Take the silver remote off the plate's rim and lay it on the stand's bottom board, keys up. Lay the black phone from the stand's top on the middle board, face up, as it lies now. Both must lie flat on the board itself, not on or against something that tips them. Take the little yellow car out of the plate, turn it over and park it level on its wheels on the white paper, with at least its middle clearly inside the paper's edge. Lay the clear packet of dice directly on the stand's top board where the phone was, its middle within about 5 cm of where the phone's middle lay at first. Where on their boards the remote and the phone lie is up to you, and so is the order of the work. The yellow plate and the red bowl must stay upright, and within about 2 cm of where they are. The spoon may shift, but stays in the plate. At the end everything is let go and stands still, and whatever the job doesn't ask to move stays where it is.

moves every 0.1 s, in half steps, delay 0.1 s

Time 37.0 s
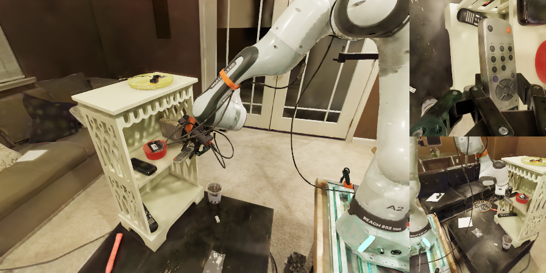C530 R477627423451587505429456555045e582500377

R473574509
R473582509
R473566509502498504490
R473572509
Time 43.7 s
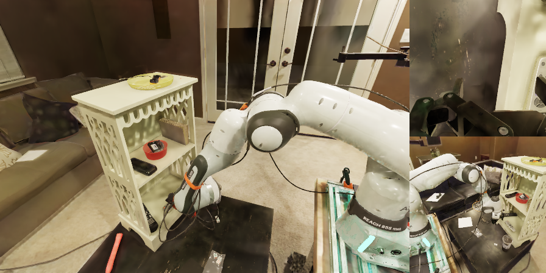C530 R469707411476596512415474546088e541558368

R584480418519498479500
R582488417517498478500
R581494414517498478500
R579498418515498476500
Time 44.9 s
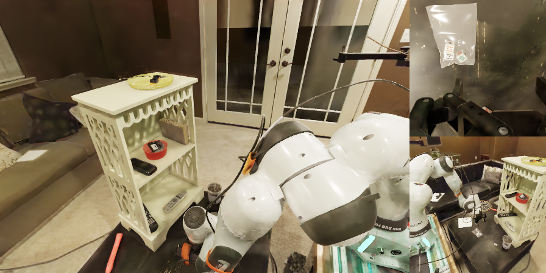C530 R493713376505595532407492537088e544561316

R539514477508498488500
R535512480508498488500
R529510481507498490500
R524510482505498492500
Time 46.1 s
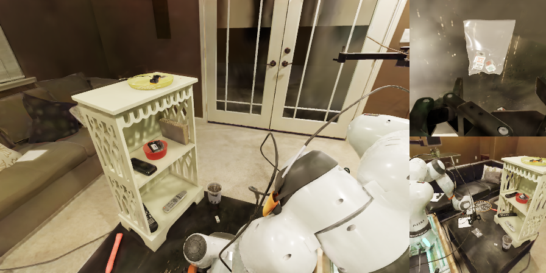C530 R501718366514591540406499535088e551568303

R506502502
R508502503
R509502501
R509502501
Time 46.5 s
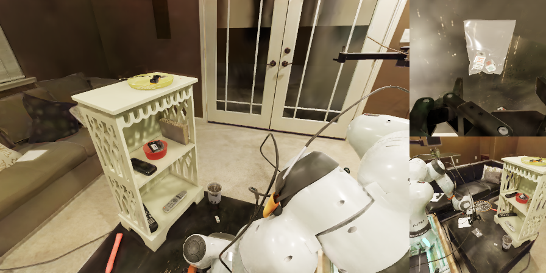C530 R501718366514590540406499535088e552568302

R507502500
R506500499
hold
hold
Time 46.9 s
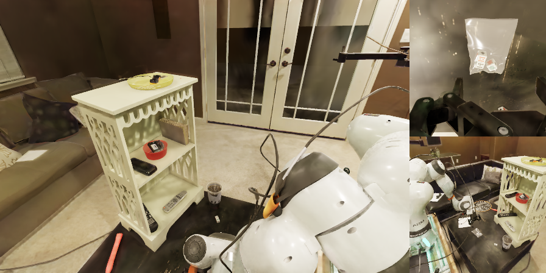C530 R502718366515590541406500534088e552569303

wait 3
R507526512
R513552525
R512560529
R507578538
R499590542500500504500
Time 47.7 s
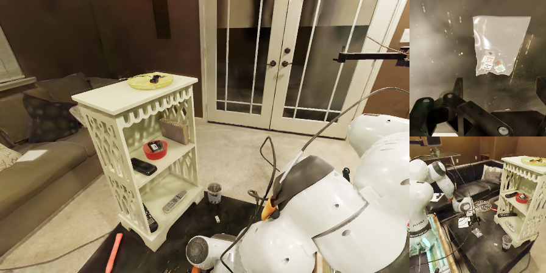C530 R505723368517590541406502535088e551572304

R492582538498500506500
R489580536498500506500e480566554
R488576533498500506500e483562556
R486564525497502508500
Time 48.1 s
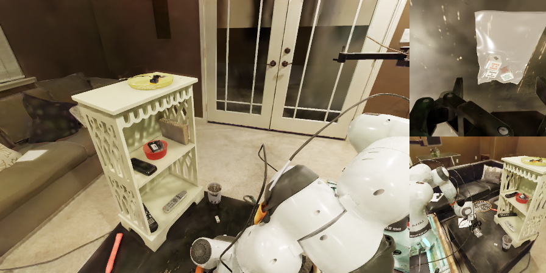C530 R508732373517589541406502534088e549580308

R485552519497502508500
R484536511497502508500
R482524505498502506500
R483518501498502506500
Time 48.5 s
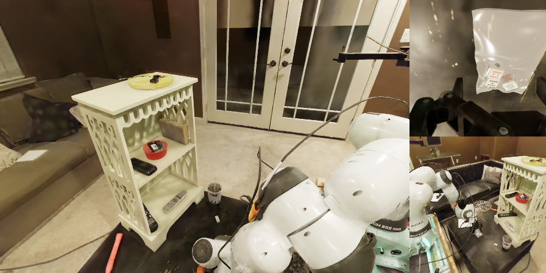C530 R508738376517590541406502534088e548584312

R483514501498502506500
R486512503498502506500
R488512504498504506500
R491512503500502504460
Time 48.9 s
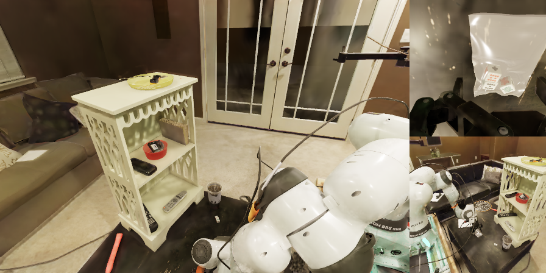C530 R507739376516590540406501534088e548585313

R493510503500502504460
R494506501501500503460
R498502499499500502460
R499500497500500500460
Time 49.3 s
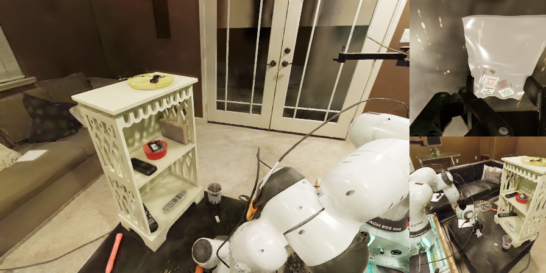C530 R506740377515590540406500535063e548586314

R501500498500500500460
R501500498500500500460
R501500498500500500460
hold
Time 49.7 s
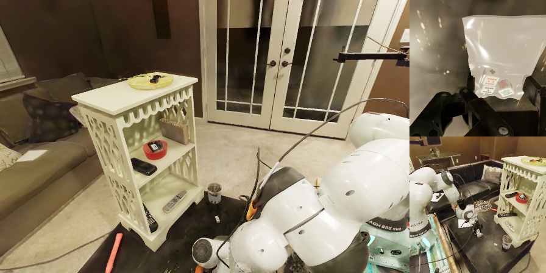C530 R506740376515591540406500535062e547584314

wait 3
R505452496
R510404495
R510404495
R516414494
R518436495
R521456501500496496490
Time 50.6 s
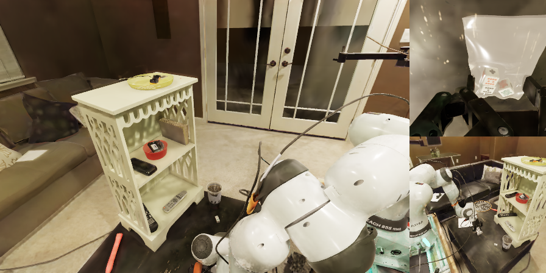C530 R505733376513591540407498537062e547579313

R521468504502496494490
R518474505502496494490
R512476503
R506480502
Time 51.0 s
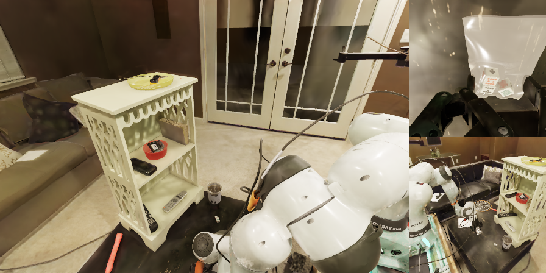C530 R507730376514590540407499536062e547576312

R502486501
R500494500
hold
R500504500
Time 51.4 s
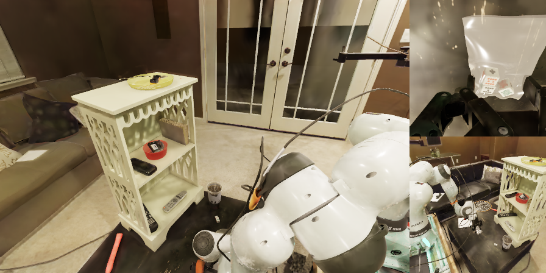C530 R507727376514590541406499535062e547574311

R500506500
R500506500
R498506499
R496506500
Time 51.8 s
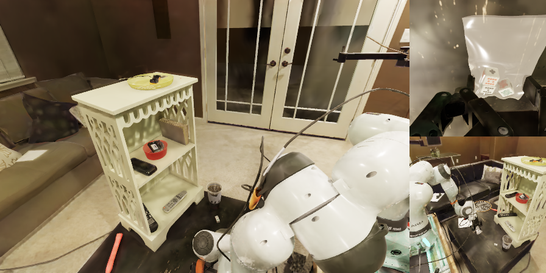C530 R508727376515590540406500535062e547574311

R496506500
R496506500
R496504500
R497504501
R497504501
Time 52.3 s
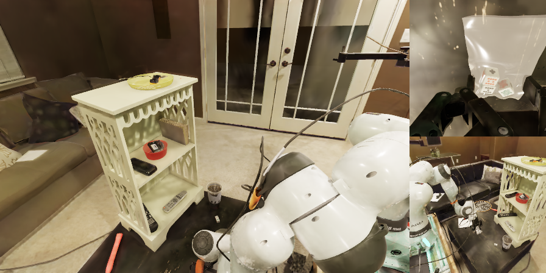C530 R508727376515590540407500535062e547574311

R499504502
R501504503
R501504503
R501504503
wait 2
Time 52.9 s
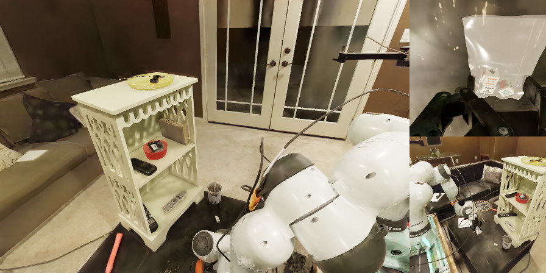C530 R508728376515590540406500535062e547575311

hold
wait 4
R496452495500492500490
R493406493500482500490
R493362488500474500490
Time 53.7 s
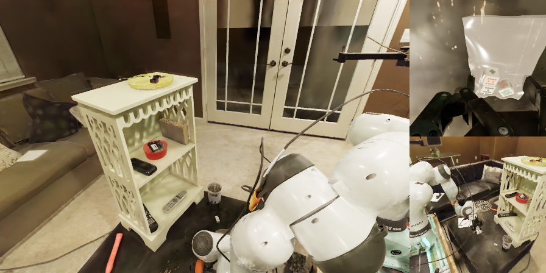C530 R506727376514590541406500533062e548573310

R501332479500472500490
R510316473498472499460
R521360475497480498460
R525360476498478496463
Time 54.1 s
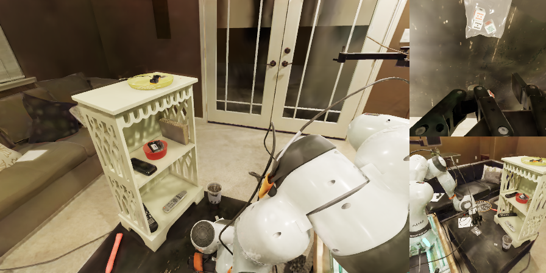C530 R501705375507589544402498520026e550559305

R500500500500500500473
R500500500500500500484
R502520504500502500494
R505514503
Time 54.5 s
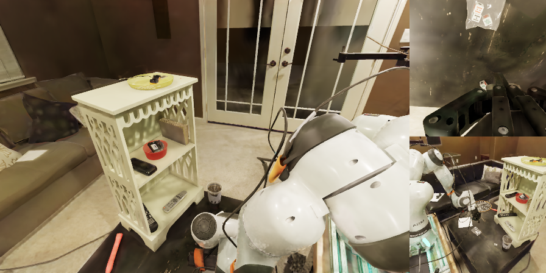C530 R501700374506590544401498517000e552552304

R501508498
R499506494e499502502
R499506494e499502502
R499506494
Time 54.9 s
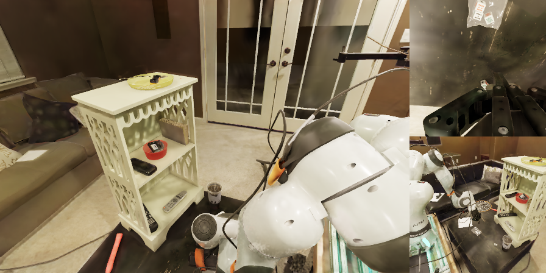C530 R502701375506589545401499517000e552553304

R500506496
R501504498
hold
hold
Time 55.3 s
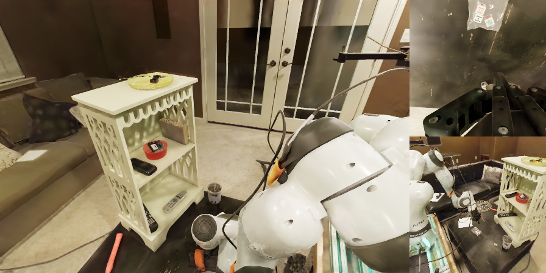C530 R502701374507590544402498518000e552553304

hold
hold
hold
R496524481500502500540
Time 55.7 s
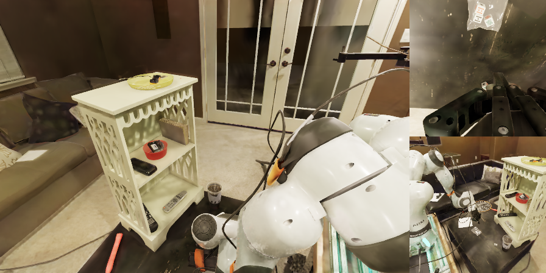C530 R502701374507590544402498518000e552554304

R492546464498506499540
R491564451498508499540
R493558460499508497540
R494554465499508497540
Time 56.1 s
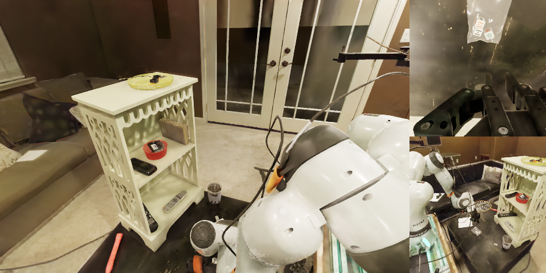C530 R501708368507591542402498521032e552558303

R494544472500508496540
R494538472499506497540
R495532475501506498537
R497528479501506498527
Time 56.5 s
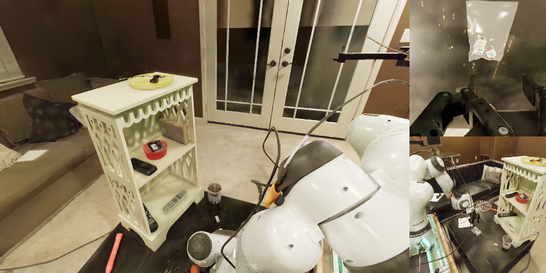C530 R500714365508591541403499523066e552563303

R499522483502504497517
R500518486502504497508
R501516487
R501514487
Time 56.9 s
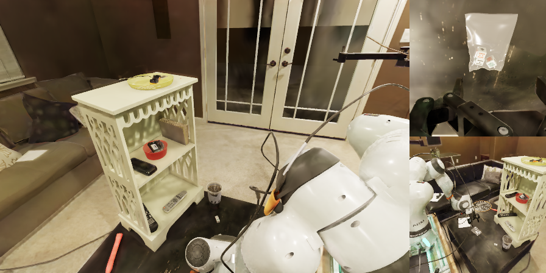C530 R499717362509591540403499525088e552566302

R501514487502504497500
R502508489
R504504493
R505500496
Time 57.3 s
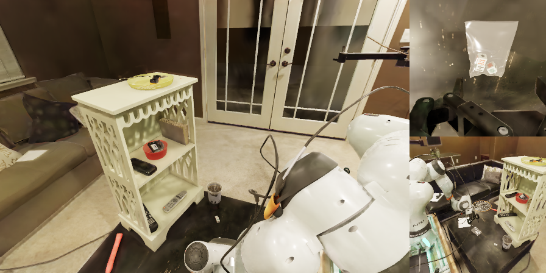C530 R499720361510591540404499526088e552568302

R506498499
R506496499
R507496497
R504496498
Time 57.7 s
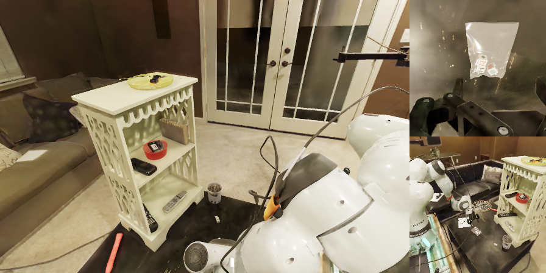C530 R499720360510591540404499527088e552568302

R502494501
R500494504
R500496504
R500498504
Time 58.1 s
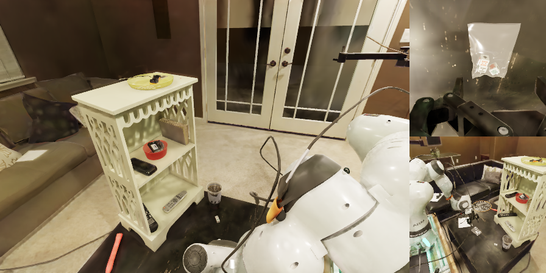C530 R499719360511591541404500527088e553569301

hold
hold
hold
hold
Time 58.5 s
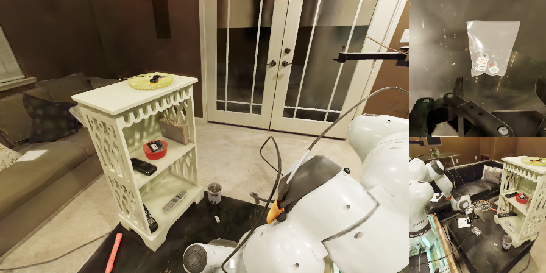C530 R499719360511590541404500527088e553569301

hold
R504526512
R507554526
R508560529
R505578537
R502588537
R497578531495500504500
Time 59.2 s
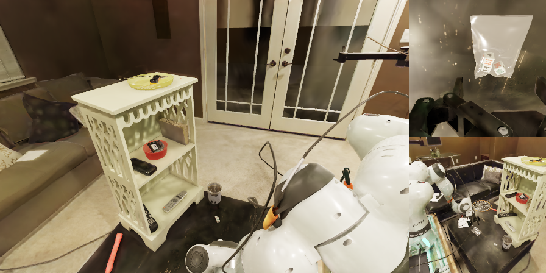C530 R502726365513590542404501527088e552575303

R494576527495500504500e477556554
R494572525494500506500
R491560518494498506500
R489548514497498505500
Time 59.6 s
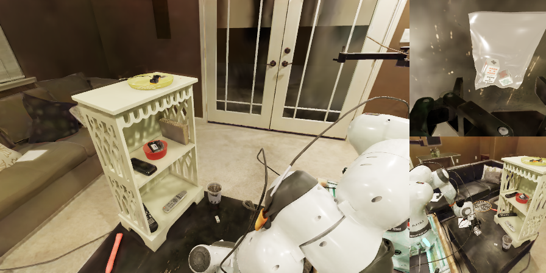C530 R503735370514590542404501528088e550583308

R488532507
R487522499e488508526
R488514497e489502521
R489510495
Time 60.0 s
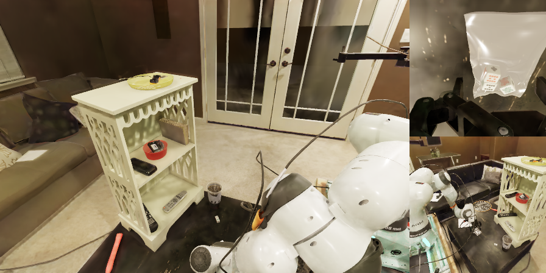C530 R503739371513590542404501528088e550587310

R491508496495498504500
R492508497495498504500
R494506498496498502460
R497502498497500501460
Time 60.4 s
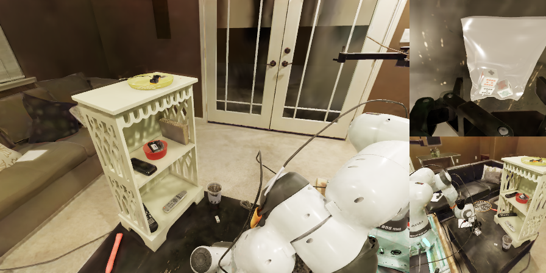C530 R502740371511590542404500527086e549587312

R498498496498500499460
R499496494498500499460
R505494492498500499460
R507496493498500499460
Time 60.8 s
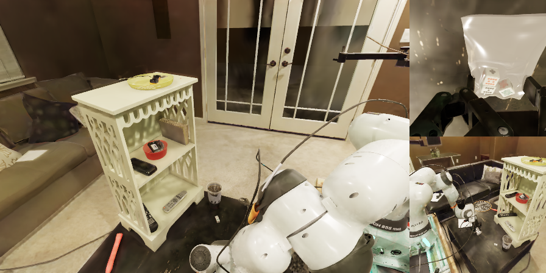C530 R502740372511591541404499527062e548586313

R507496493498500499460
R507496493498500499460
R507496493
R507496493
R507496493
R509496494
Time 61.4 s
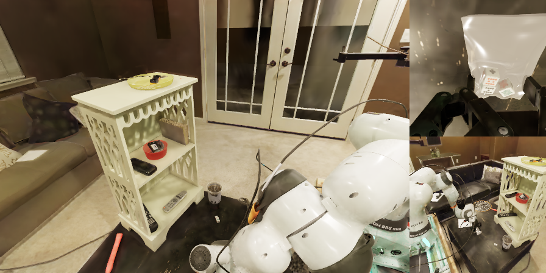C530 R502740371511591541404499527062e548586313

R512448493
R516400494
R514402497
R513418499
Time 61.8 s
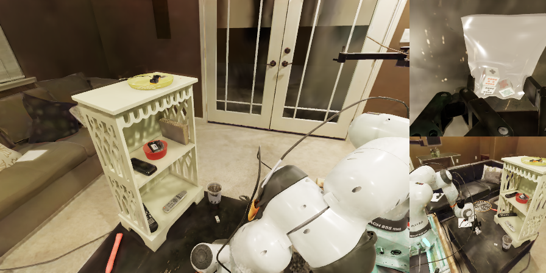C530 R502734370510591540404499528062e548581312

R513448499
R514472504
R512486508504496498490
R507492507504496498490
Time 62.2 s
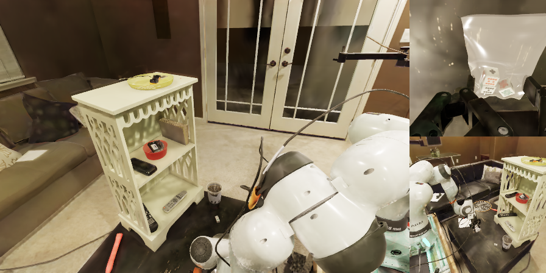C530 R503729369512591539404500529062e547574311

R498494506
R491494506
R490494505
R492498505
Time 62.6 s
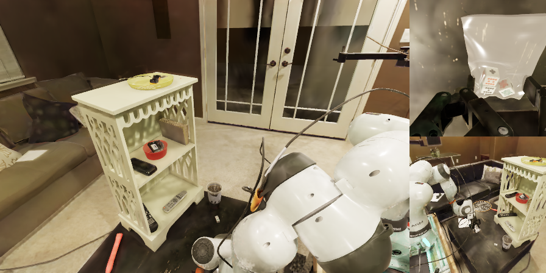C530 R504728370512591540404500527062e548573310

R496500502
hold
R499504497
R499504497
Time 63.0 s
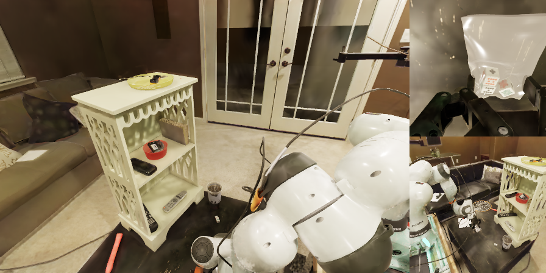C530 R504727370511591541404500527062e548573309

R499504497
R499504497
R499504497
R499504497
R499504497
R498504499
hold
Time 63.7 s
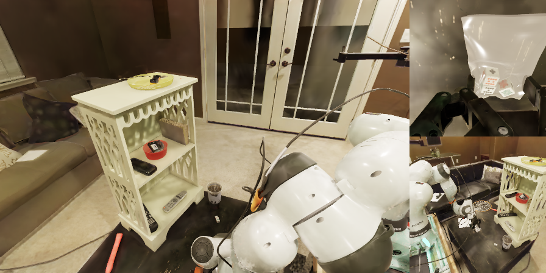C530 R504727370511591540404500527062e548573309

hold
hold
hold
R501502503
